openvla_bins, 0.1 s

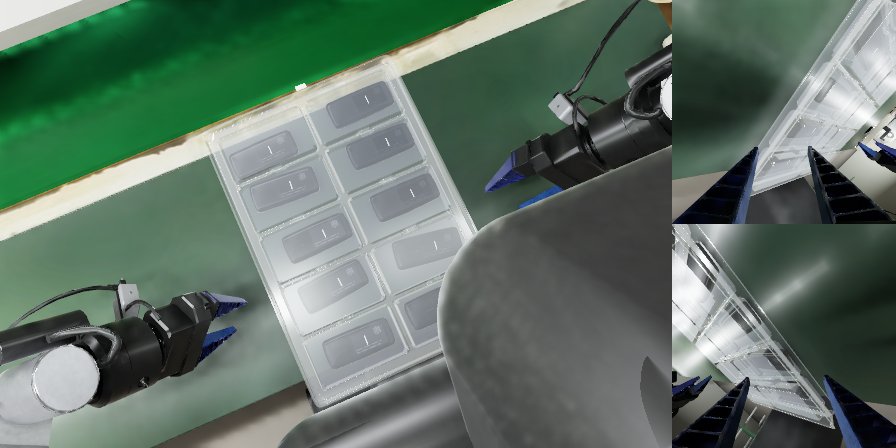R 255 -41 839, -59 32 75, 80 34 49, 75. L -146 133 811, 55 -17 82, 36 -84 -41, 51. Camera 899, 0 -15 -99

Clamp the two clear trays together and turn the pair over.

131 137 126 132 114 122 165 133 136 126 139 135 136 164
